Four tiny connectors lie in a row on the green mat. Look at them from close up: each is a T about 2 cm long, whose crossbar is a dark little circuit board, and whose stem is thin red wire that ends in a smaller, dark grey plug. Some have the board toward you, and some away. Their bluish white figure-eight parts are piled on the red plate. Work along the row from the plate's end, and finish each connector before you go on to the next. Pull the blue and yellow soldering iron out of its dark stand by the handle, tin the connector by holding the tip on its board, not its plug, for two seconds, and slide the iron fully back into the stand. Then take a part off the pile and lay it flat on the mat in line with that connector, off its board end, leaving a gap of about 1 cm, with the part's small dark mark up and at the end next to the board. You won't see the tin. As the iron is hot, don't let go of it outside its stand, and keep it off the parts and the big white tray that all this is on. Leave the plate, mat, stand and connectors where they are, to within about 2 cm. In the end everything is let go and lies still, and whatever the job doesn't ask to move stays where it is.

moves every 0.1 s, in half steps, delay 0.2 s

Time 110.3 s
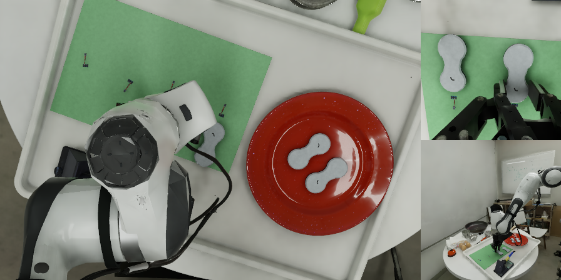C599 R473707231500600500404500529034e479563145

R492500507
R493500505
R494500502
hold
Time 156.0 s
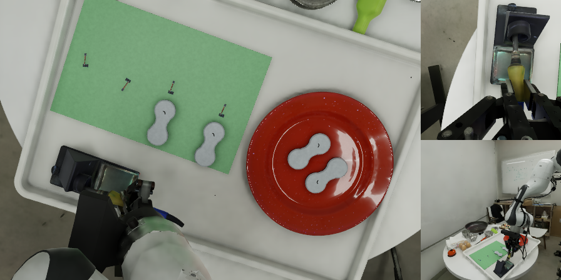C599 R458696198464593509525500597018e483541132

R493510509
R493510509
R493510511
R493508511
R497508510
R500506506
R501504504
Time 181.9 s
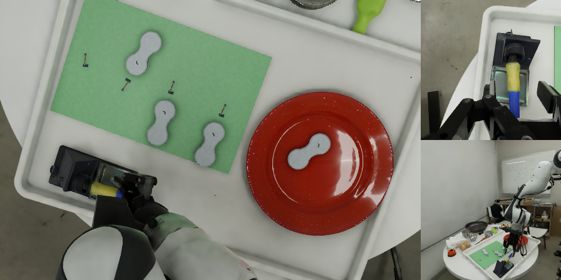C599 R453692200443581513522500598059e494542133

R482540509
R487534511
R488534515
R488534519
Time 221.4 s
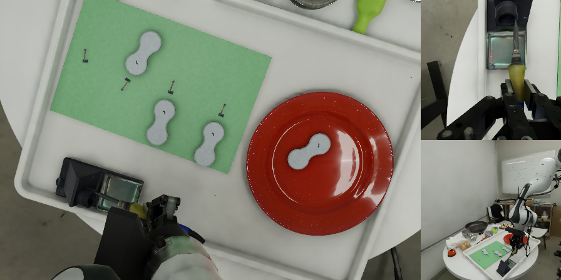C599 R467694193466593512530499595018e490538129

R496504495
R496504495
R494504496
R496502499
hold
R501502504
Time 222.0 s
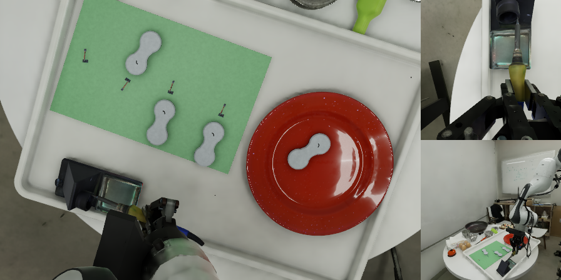C599 R466695192466594511529499596018e490538129

R502500506
R501500504
R501502504
R501502504500500500490
hold
R503502501
hold
hold
R502502499
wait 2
R499502498
hold
R496504499
R493506498
R487506500498498501490
R484508502
R478510504
R474512505499496503490
R470512506
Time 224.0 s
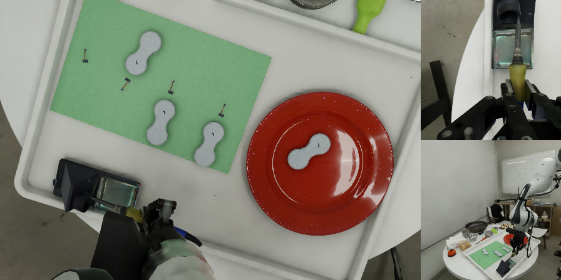C599 R465695191466593511529500596018e489538129

R472514510
R476512511
R483510512
R488508513
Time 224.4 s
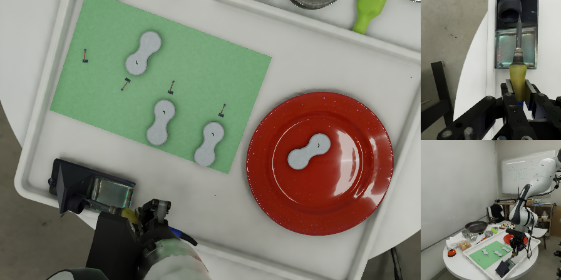C599 R463695191465593510528500596018e489539129

R490506512
R490506512
R490506512
R491506510
R495504508
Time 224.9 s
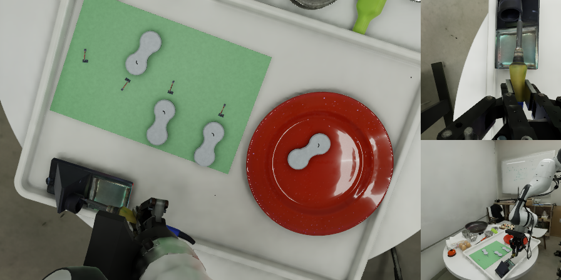C599 R462696191465593510527500596018e489539130

R499504504
hold
R504500499
R504500499
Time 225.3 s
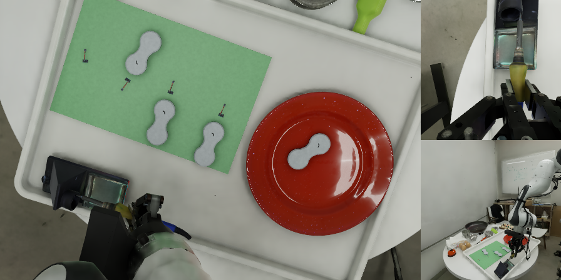C599 R461696192464593510527500596018e488540131

R503498497
R503498497
R503498497
R503498497
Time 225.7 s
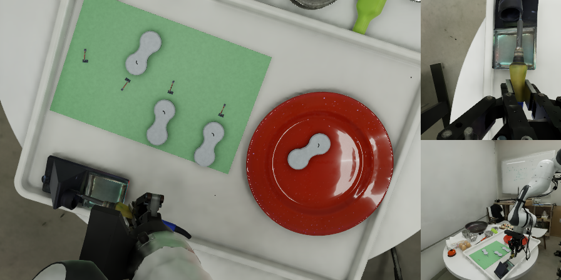C599 R461697193465593510527500596018e488540131

R506498498
R507500502
R508500504
R510500505500502500490
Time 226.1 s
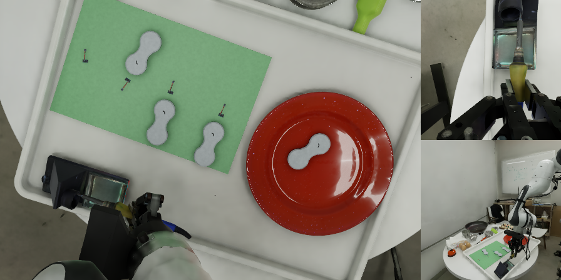C599 R461697193465593510527500596018e488540131

R509500507
R509500507
R511500507
R510498505501502502490
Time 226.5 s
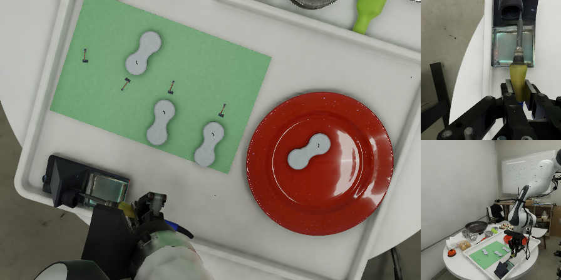C599 R462697193465593510527500596018e488540131

R512498504
R511498502501504502490
R513496502
R513492502
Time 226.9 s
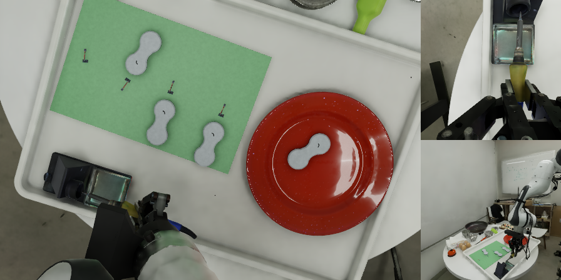C599 R463697193466594510528500596018e488540131

R511492502
R510490505
R508490505
R506490506
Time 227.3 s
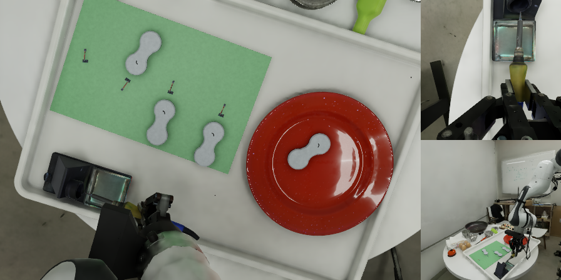C599 R464698192466594509529501596018e489541131

R506490506
R505490507
R504490505
R499490504
R495490504
R494490502
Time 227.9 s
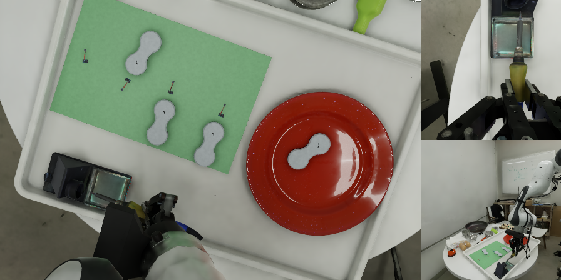C599 R466698192466594510530501596018e489541131

R494492502
R496494501
R498496501
hold
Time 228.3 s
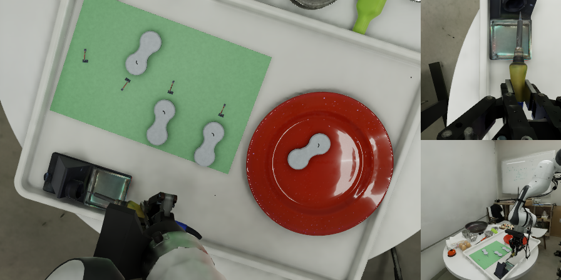C599 R465697193465593511530500596018e490540131

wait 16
R499500498499500498490
hold
R499498498499500496490
hold
hold
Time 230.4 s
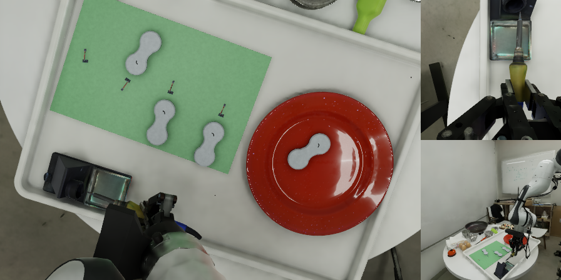C599 R465697193465593511530500596018e490540131

R497498499499500496490
hold
R502500499499500496490
hold
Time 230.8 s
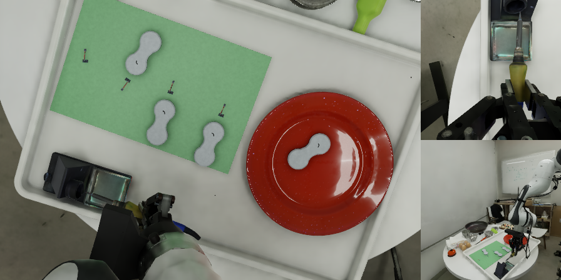C599 R465696193466594510529500596018e489540131

R504500501499500496490
hold
hold
R498500501499500496490
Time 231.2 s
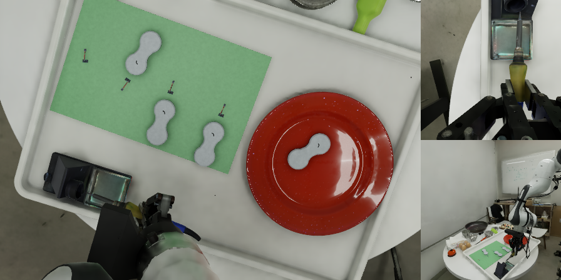C599 R465696193468594509529500596018e488539130

hold
R500500500
R499498498
R502498499499500498490
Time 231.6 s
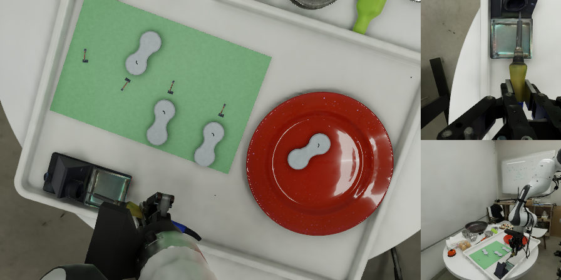C599 R465696193469595509529501596018e487539130

hold
R502500499499500496490
hold
hold
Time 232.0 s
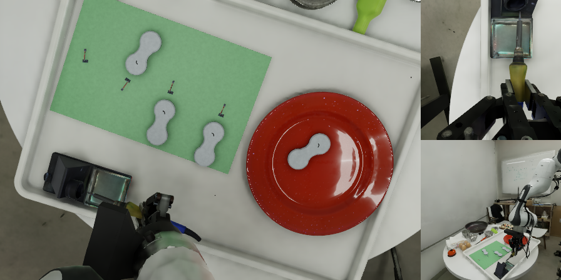C599 R465696193470595509529501596018e486539130

R497500499
R500498500499500498490
hold
R503498501499500496490
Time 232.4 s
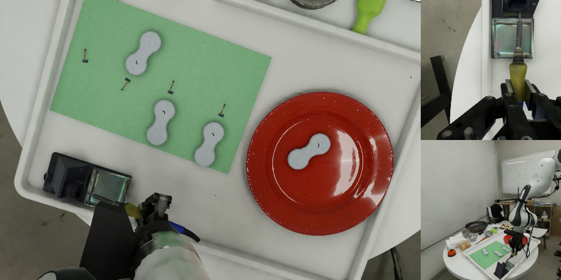C599 R465696192471595508529501596018e485539130

hold
hold
hold
R499500498499498498490
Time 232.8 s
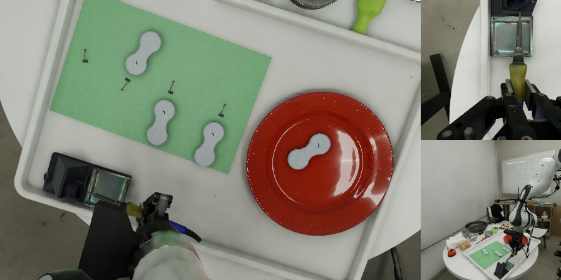C599 R465696193472596508529501596018e484539130

hold
R500498500499500496490
hold
hold
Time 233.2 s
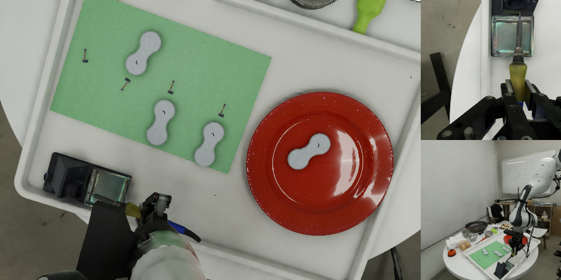C599 R465696193473596507529501596018e483539129

R497498499
R499498498499500498490
hold
R502500499499500496490
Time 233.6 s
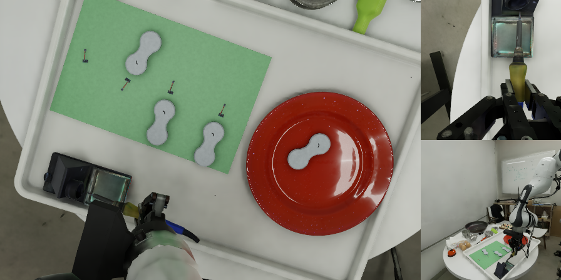C599 R465695193474596507529501596018e482538129

hold
R499500498
hold
R500498500497498499490
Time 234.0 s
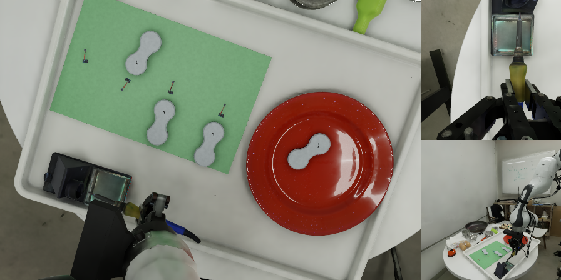C599 R465695192476597507529501596018e481538129

hold
hold
R498498501499500498490
hold
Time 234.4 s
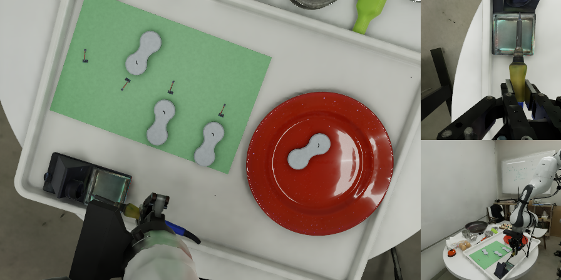C599 R465695192476597506529501596018e480538129

hold
R500500500499500496490
hold
R500500500
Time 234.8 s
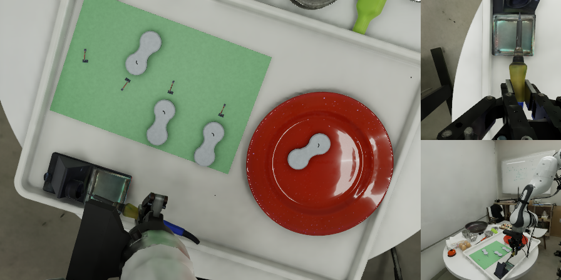C599 R465695192477597506529501596018e479538128

hold
R500498500499500498490
hold
hold
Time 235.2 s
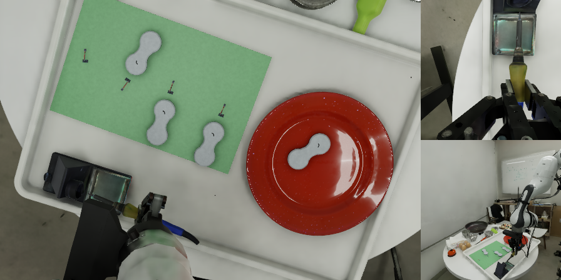C599 R465695192478598505529501596018e478538128

R499498498499500498490
hold
R499498498499500496490
hold
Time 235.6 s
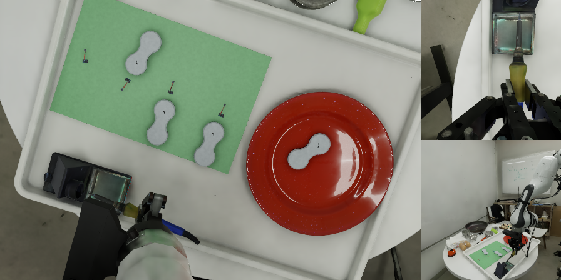C599 R465695192479598505529501596018e478538128

hold
R499498498499500498490
R502500499499500496490
R502500499
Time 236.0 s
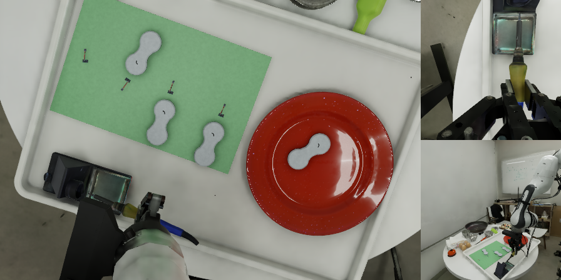C599 R465695192481598504529501596018e477537128

hold
R500500500
R500498500499498498490
hold
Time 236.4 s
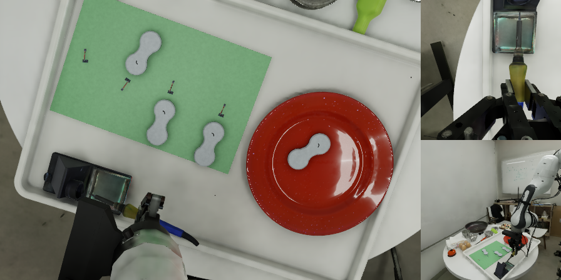C599 R465695192482598504529501596018e476537127

hold
R498500501499500498490
hold
hold
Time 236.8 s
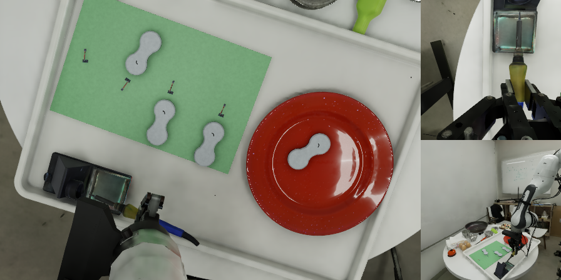C599 R465694192483598504528502596018e475537127

R498500501
R498502501
hold
hold
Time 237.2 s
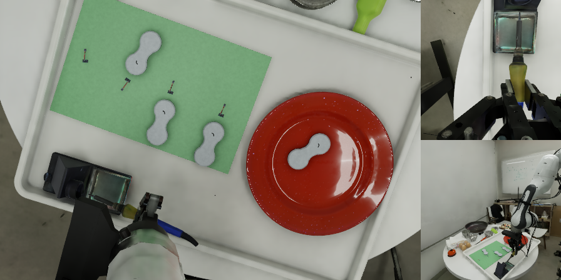C599 R465694192483599503528502596018e475537127

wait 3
R499502503
R497502503
R497502503
R497502503
R497502503
R497502503
R498502505
